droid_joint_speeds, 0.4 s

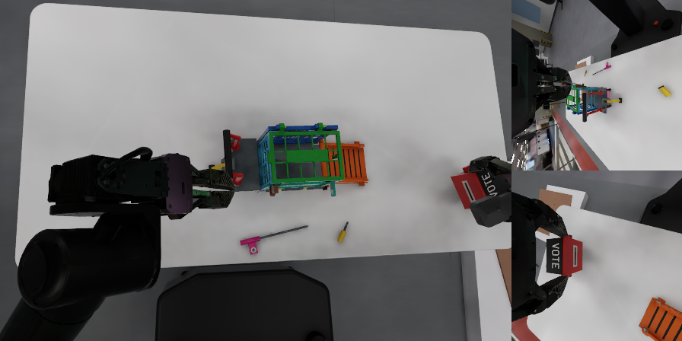R joints -104 -80 135 -105 14 10 52, 380 -484 72, 11 -16 -98, 92 39 4, 88. L joints -13 41 -9 -133 174 -50 89, 363 127 238, 3 -71 -71, 100 4 0, 0. Camera 300 194 843, 15 -18 -97, -3 -98 18

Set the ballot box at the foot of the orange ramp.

[-0.04, -0.27, -0.10, -0.14, -0.41, 0.12, -0.25, 0.52, 0.00, 0.00, 0.00, 0.00, 0.00, 0.00, 0.00, 1.00]
